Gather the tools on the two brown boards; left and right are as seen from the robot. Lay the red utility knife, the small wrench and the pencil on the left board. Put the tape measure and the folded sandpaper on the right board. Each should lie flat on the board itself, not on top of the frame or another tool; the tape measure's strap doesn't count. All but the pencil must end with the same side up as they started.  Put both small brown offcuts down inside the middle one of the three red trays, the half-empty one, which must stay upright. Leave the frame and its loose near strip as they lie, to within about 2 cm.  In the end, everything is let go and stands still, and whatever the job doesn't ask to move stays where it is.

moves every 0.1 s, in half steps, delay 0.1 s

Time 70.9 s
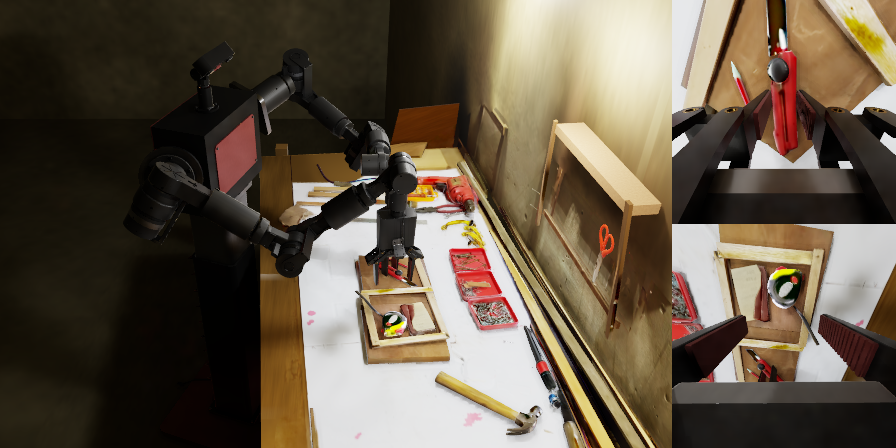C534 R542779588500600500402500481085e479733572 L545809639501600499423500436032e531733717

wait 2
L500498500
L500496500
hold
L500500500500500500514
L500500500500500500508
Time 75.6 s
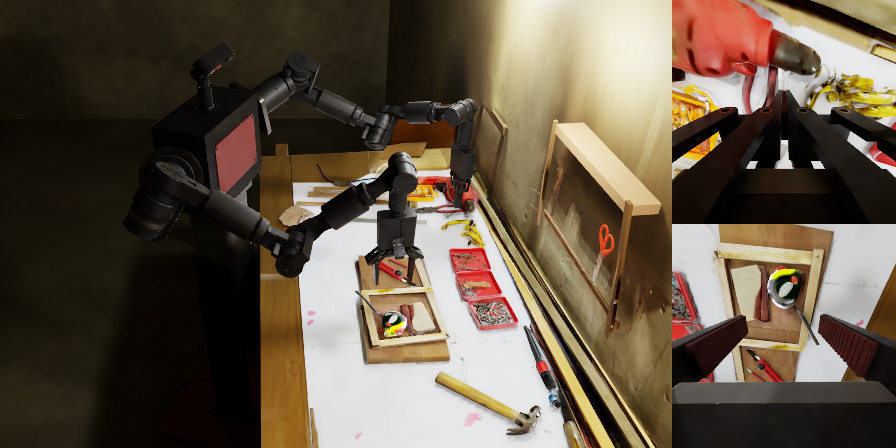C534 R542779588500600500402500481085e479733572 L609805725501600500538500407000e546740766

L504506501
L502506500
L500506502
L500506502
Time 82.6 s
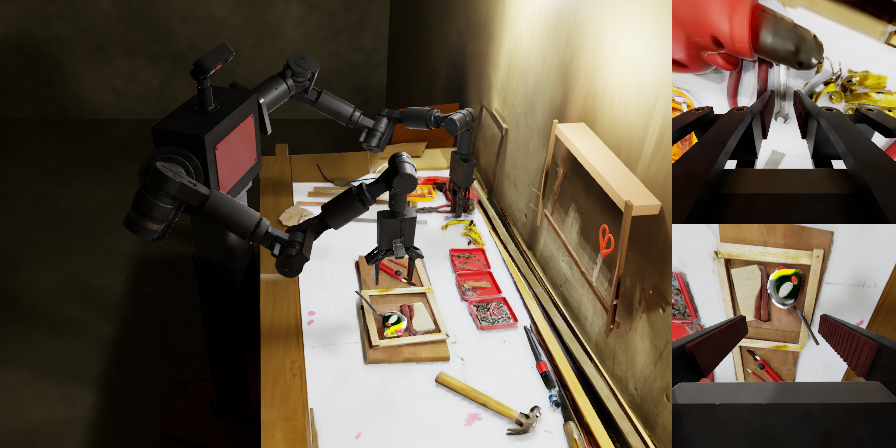C534 R542779588500600500402500481085e479733572 L608812723500600500538500407024e544743765

L500504500
L500504500
L500506500
L500506500
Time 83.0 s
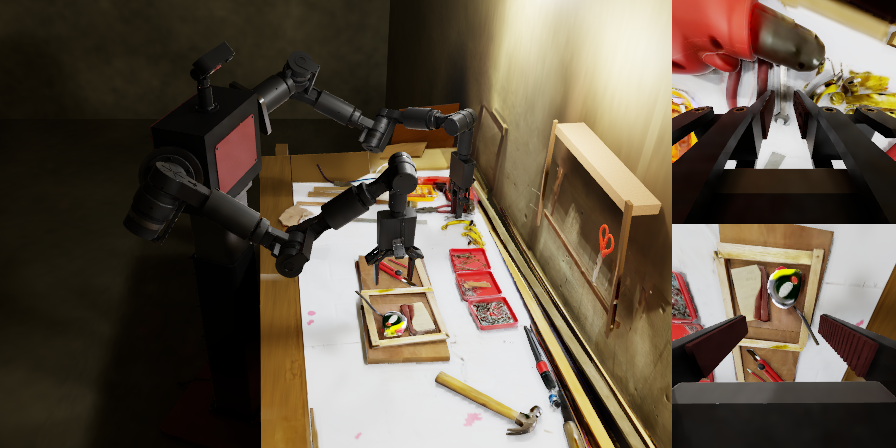C534 R542779588500600500402500481085e479733572 L608812723500600500538500407024e544743765

L500504502
L500504500
L500506500
L500506502
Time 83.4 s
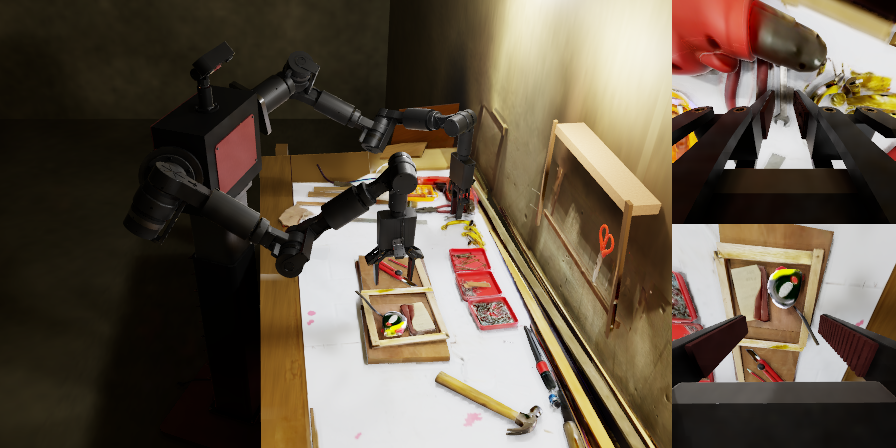C534 R542779588500600500402500481085e479733572 L608813723500600500538500407024e544743765

L500506502
L500506500
L500506500
L500500500
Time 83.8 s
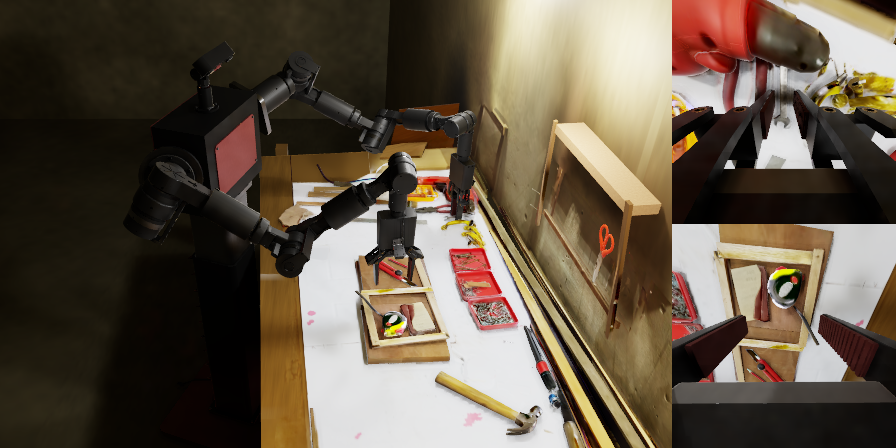C534 R542779588500600500402500481085e479733572 L608814723500600500538500407024e544744765

L500500500
hold
L500500500
L500498500
hold
L500500500500500500495
L500500500500500500495
L500500500500500500492
L500500500500500500492
L500500500500500500492
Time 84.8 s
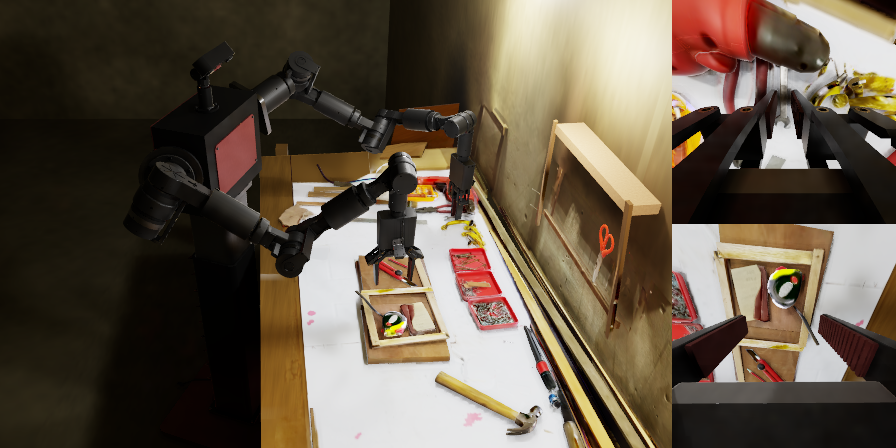C534 R542779588500600500402500481085e479733572 L608814723500600500538500407016e544744765

L500500500500500500495
L500500500500500500495
L500500500500500500495
L500500500500500500495
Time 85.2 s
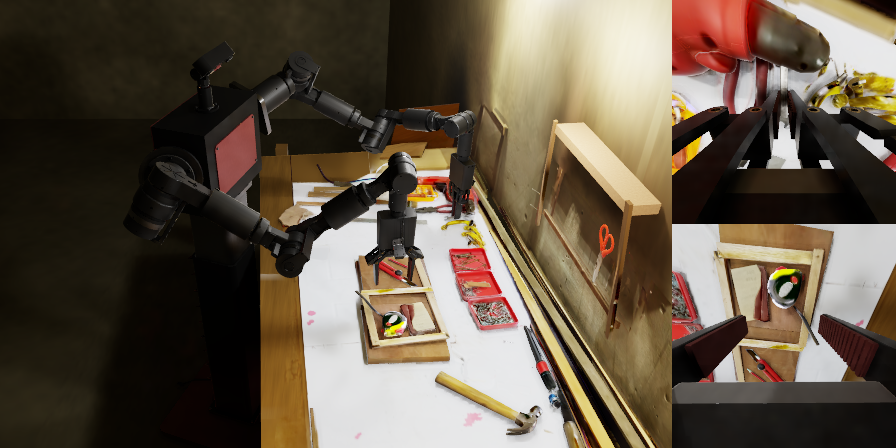C534 R542779588500600500402500481085e479733572 L608814723500600500538500407009e544744765

L500500500500500500506
hold
hold
hold
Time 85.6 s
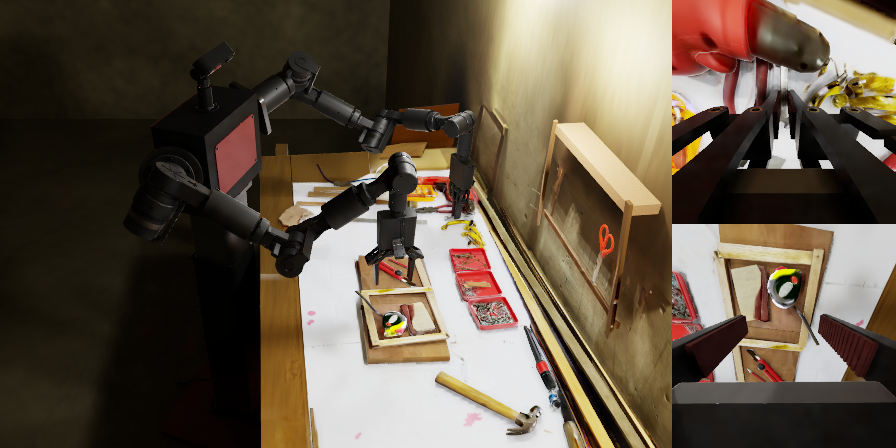C534 R542779588500600500402500481085e479733572 L608814723500600500538500407009e544744765

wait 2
L492494497
L485490494
L479492491
L475496490
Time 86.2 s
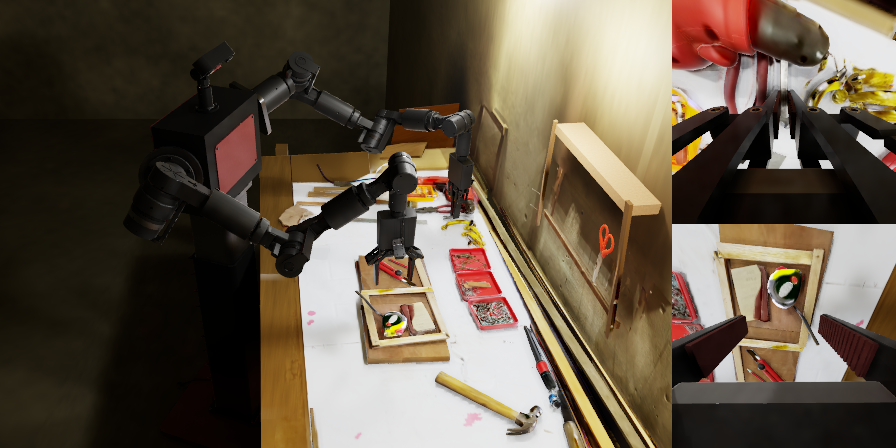C534 R542779588500600500402500481085e479733572 L607813722501600500538500408009e543744766

L473498490
L477498491
L477498491
L475498490
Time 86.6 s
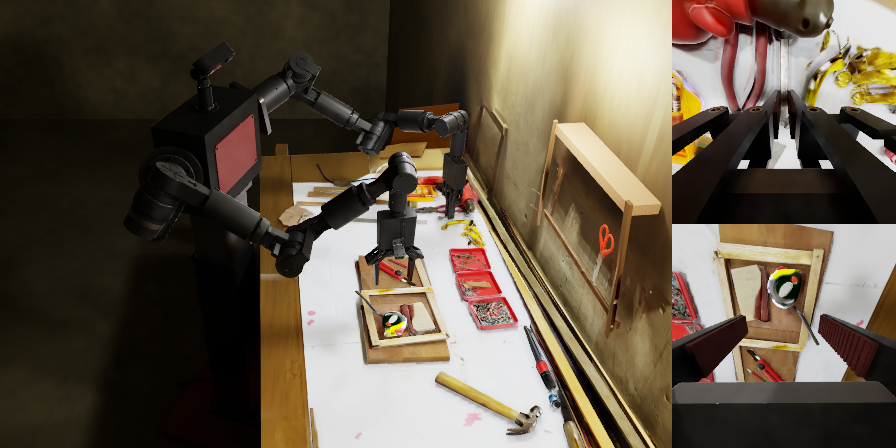C534 R542779588500600500402500481085e479733572 L602812720501600500538500407009e542747767

L473498490
L477500491
L481488491
L479476491
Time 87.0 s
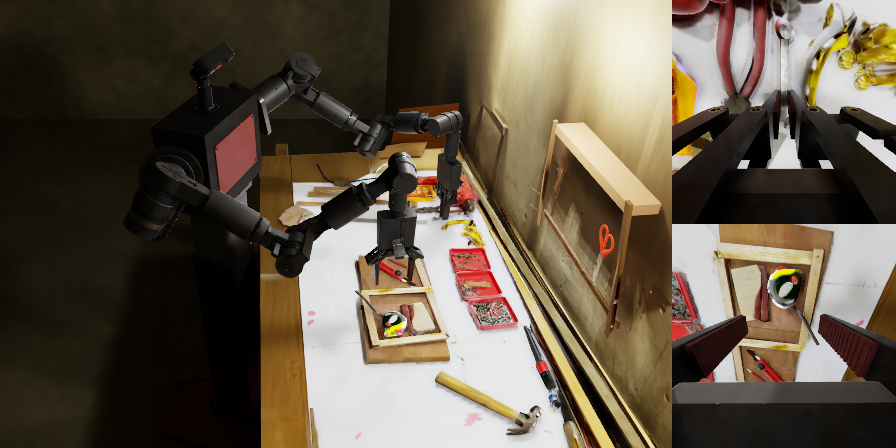C534 R542779588500600500402500481085e479733572 L597812718500600500538500407009e540749767

L485462492
L491452495
L491430480498504500500
L487414462498510500500
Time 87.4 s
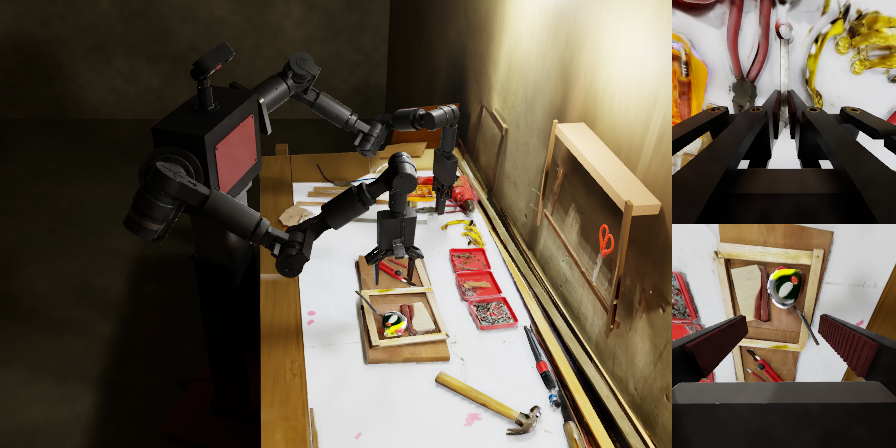C534 R542779588500600500402500481085e479733572 L592804717499600501537501407009e541748765

L488406454498510500500
L487406454498510500500
L492444473498506500500
L499484490
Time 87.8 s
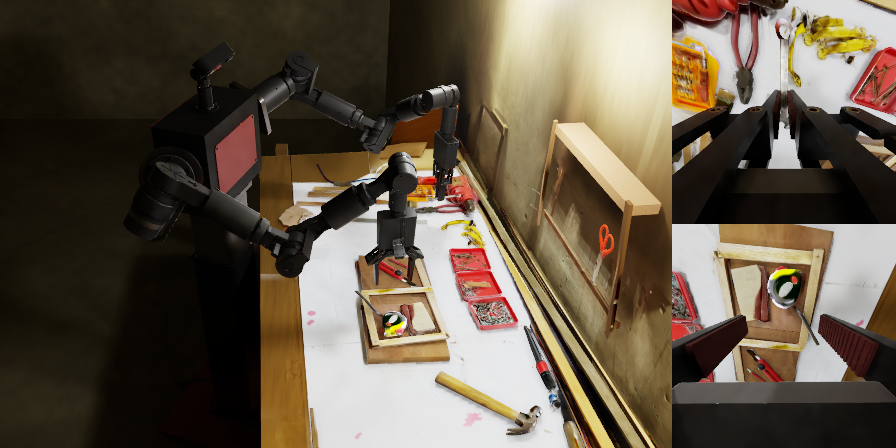C534 R542779588500600500402500481085e479733572 L590786709500600499531499405009e546740758

hold
hold
hold
L490506474500510502500e498498486
L459520403500534502500e494494447
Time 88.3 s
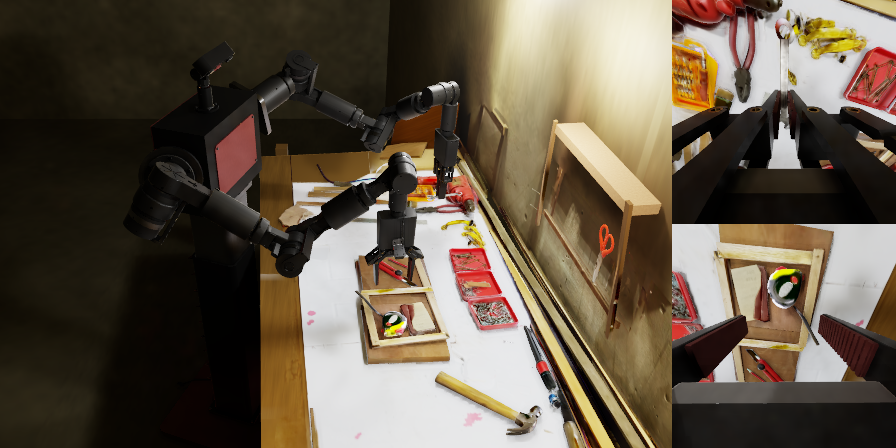C534 R542779588500600500402500481085e479733572 L590785708499600499530499404009e546738755

L414536324499560504500e482490402
L372540269497580504500e469480366
L337540258498588502500e451472351
L318536276500586498500e437464351
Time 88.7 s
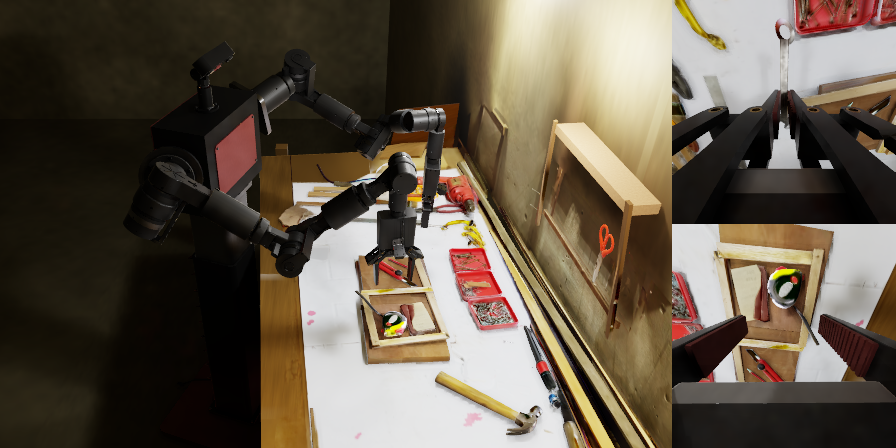C534 R542779588500600500402500481085e479733572 L569793671496600499482499402009e541736736

L325530315501578494500e430462369
L358522364501562492500e436468400
L410514422501536494500e456478439
L466504471500512498500e483492477
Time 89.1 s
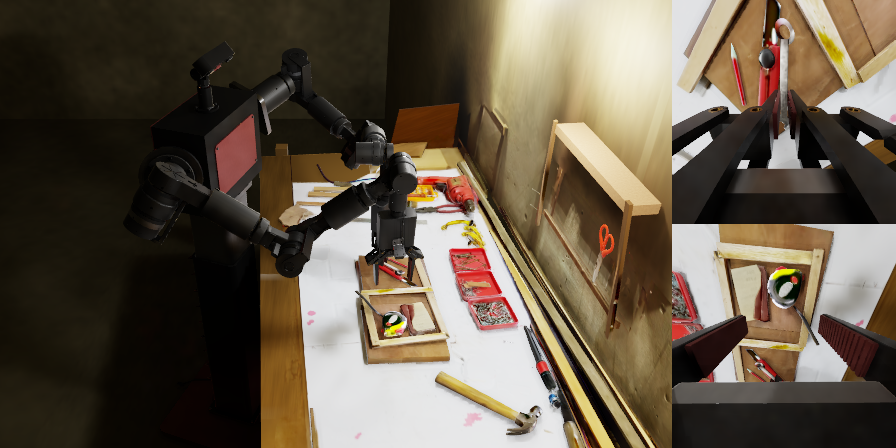C534 R542779588500600500402500481085e479733572 L537799635499600500436500423009e529729712

L495500495
hold
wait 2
L502516500e499510504
L506546503e499524510
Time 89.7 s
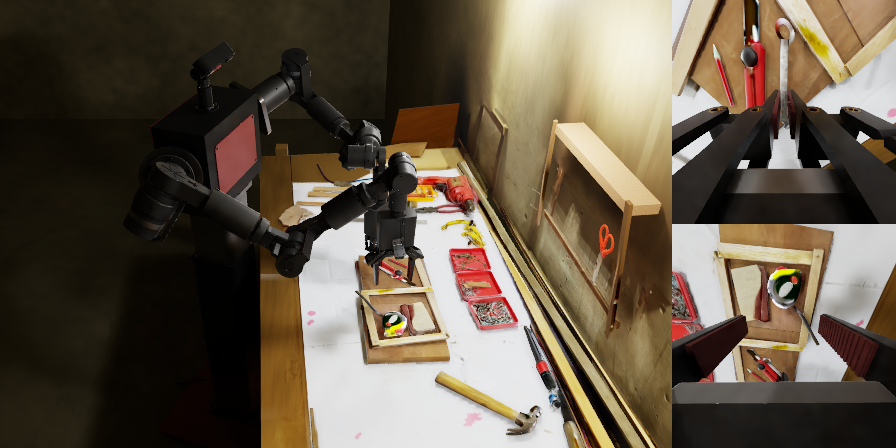C534 R542779588500600500402500481085e479733572 L535799633500600501434500425009e527729709

L503552505e498528512
L501530506e499516508
L500508502
hold
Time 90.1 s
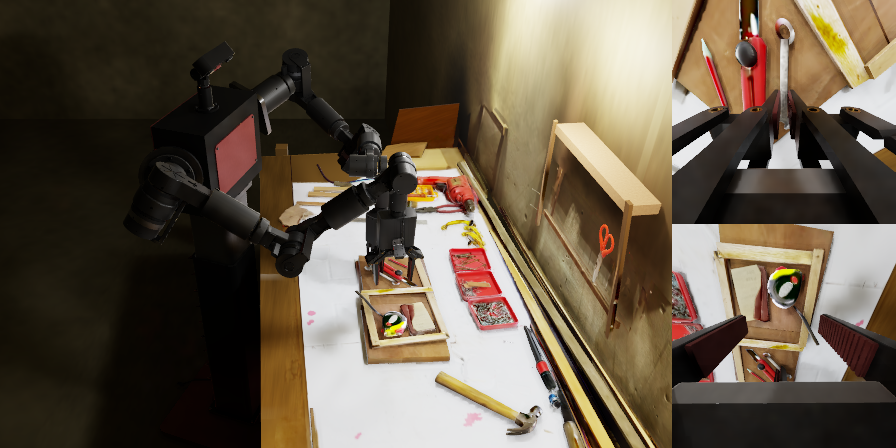C534 R542779588500600500402500481085e479733572 L535807634500600501434501425009e526732711

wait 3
L500502500
L500504500
L500504500
L500506500
L500506500
L500506500e509492505
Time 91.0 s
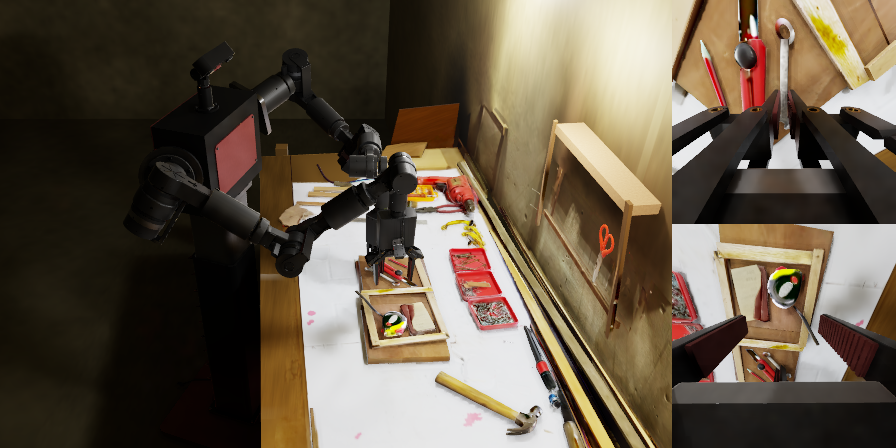C534 R542779588500600500402500481085e479733572 L536807634500600501434500425009e526732711

L500504500e511490508
L502504502
L502504500498502498500
L500506500
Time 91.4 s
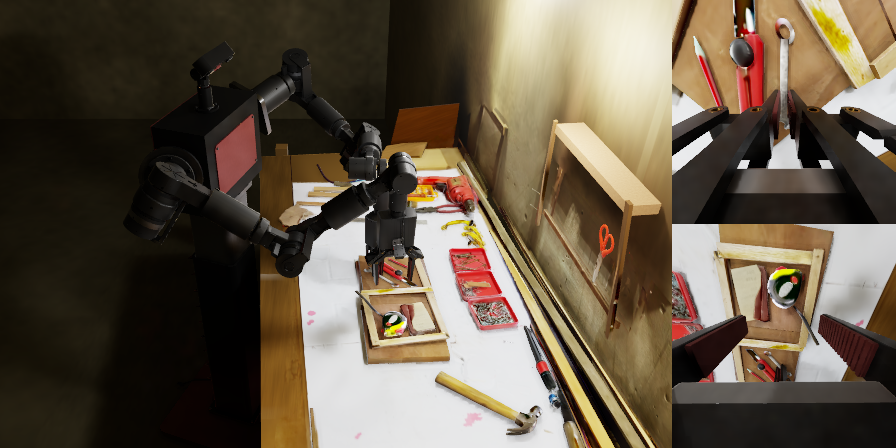C534 R542779588500600500402500481085e479733572 L535808634500600501433501426009e527731711

L500506500
L502506500
L502504500
L500504502e506490501
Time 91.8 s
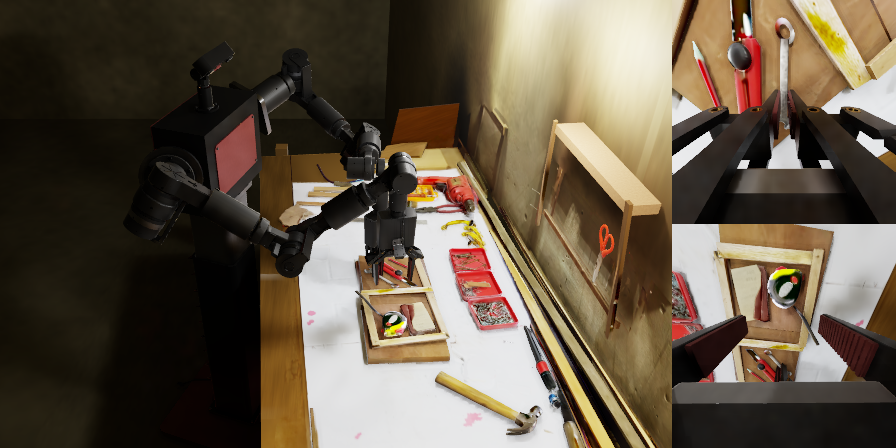C534 R542779588500600500402500481085e479733572 L535809633501600500432500426009e527731712

L500506500e506488501
L502506500
L500500500
L500500500
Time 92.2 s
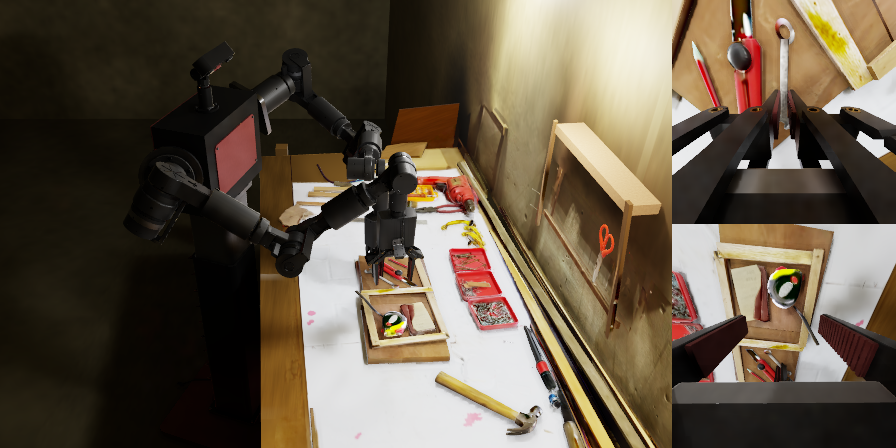C534 R542779588500600500402500481085e479733572 L535809633501600500432500426009e528730712

L500500502
L500498502
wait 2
L500500500500500500514
L500500500500500500511
L502500500500500500508
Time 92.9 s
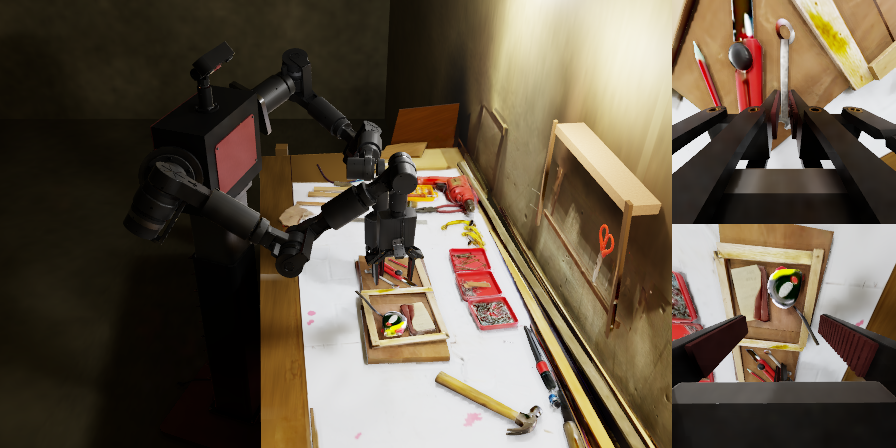C534 R542779588500600500402500481085e479733572 L536809634501600500432501426014e528730712

hold
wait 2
L500462498
L500424500
L500402502
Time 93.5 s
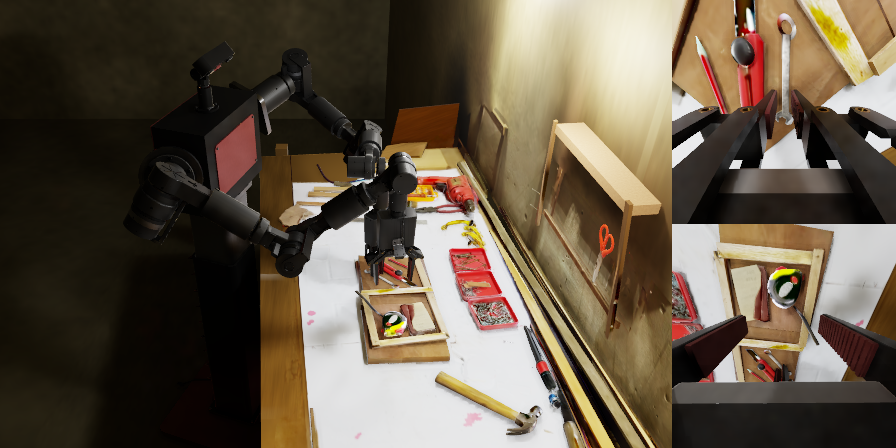C534 R542779588500600500402500481085e479733572 L535806634500600501433501426018e529728712

L497394504
L491394521500500500540
L483398536498500500540
L491440523498500500540
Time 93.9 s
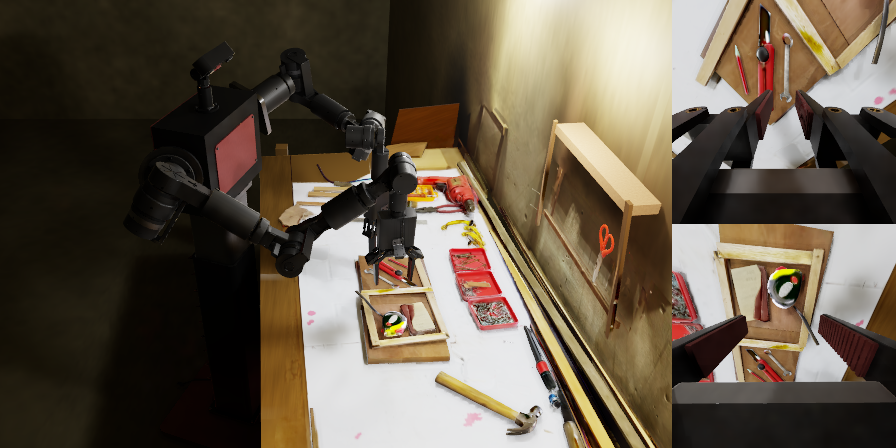C534 R542779588500600500402500481085e479733572 L533784638500600501433501426039e532720711

L499482506500502500537
L500496500500500498525
L502500500500500498513
hold
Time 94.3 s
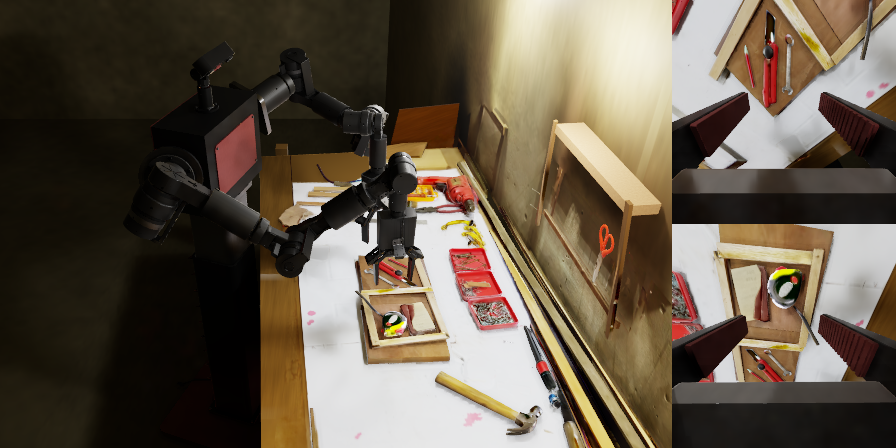C534 R542779588500600500402500481085e479733572 L533778639501600500433501426084e534717713

hold
hold
hold
hold
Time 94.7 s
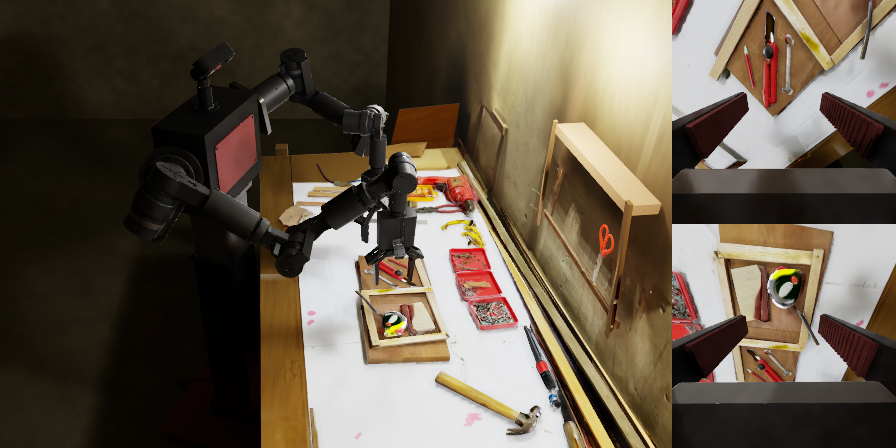C534 R542779588500600500402500481085e479733572 L533778639501600500433501426085e534717713

hold
hold
hold
hold
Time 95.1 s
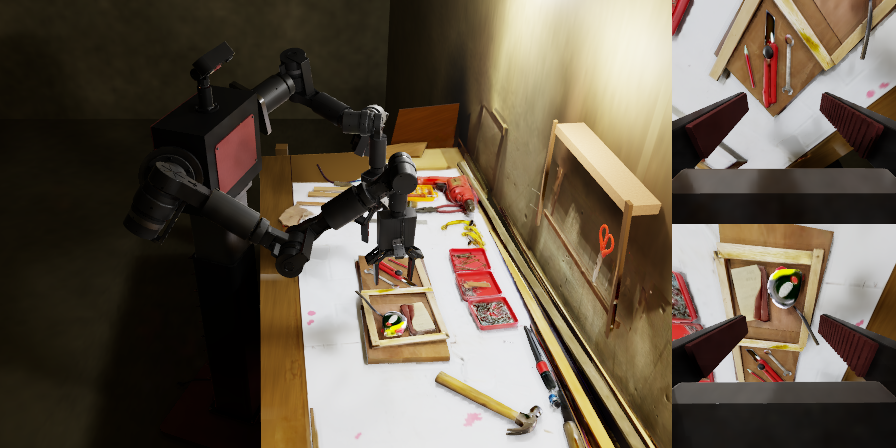C534 R542779588500600500402500481085e479733572 L533778639501600500433501426085e534717713

hold
hold
hold
hold
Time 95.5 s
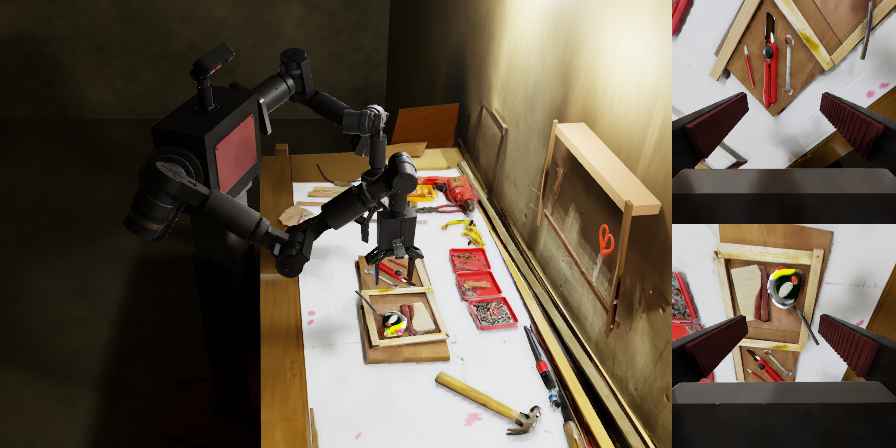C534 R542779588500600500402500481085e479733572 L533778639501600500433501426085e534717713

done
